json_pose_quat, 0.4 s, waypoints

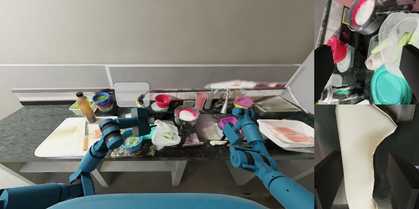R 566 -537 35, 0 18 -98, -100 -1 0, 39. L 531 13 306, 62 -59 -52, -70 -12 -71, 58. Base. Camera 57 3 763, 81 -2 -58, -1 -100 1
{"right": {"position": [0.566, -0.537, 0.035], "rotation": [0.064, -0.708, 0.701, 0.062], "gripper": 0.039}, "left": {"position": [0.531, 0.013, 0.306], "rotation": [0.053, -0.567, 0.661, -0.488], "gripper": 0.058}, "base": [0.000, 0.000, 0.000]}

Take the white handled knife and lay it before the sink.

{"right": {"position": [0.562, -0.537, 0.022], "rotation": [0.062, -0.708, 0.700, 0.065], "gripper": 0.000}, "left": {"gripper": 0.059}}
